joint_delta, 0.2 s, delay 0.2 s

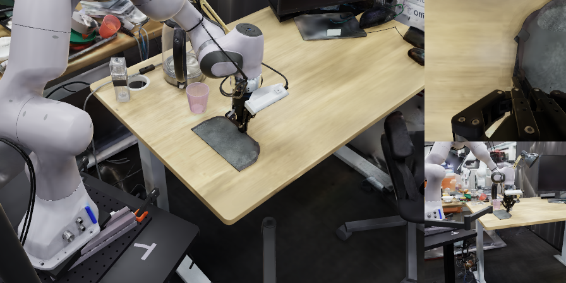R joints 11 32 -35 -122 33 144 -116, 509 -246 32, -1 0 -100, -93 36 1, 9. Camera -418 -669 976, 62 35 -70, 50 -87 0

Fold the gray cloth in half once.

R484510511520515505489491
